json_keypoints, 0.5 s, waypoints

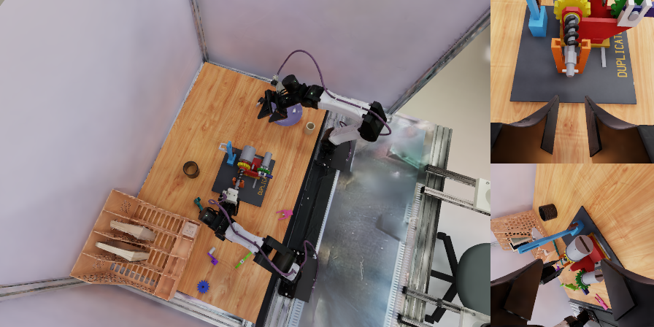R 326 -271 196, 74 31 -60, -48 -38 -79, 83. L 347 89 81, 2 -91 -41, -100 -4 3, 32. Camera 214 303 1349, 10 -28 -95, -94 -34 0
{"right": {"points": [236.6, -307.4, 267.9, 350.5, -251.3, 237.0, 300.5, -290.2, 155.3]}, "left": {"points": [343.8, 198.3, 130.5, 320.8, 87.9, 81.9, 372.3, 90.0, 80.3]}}

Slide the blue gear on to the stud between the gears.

{"right": {"points": [236.7, -307.6, 267.9, 350.7, -251.2, 237.4, 300.3, -290.4, 154.9]}, "left": {"points": [346.6, 198.1, 145.2, 321.9, 86.5, 100.9, 372.3, 86.9, 100.4]}}
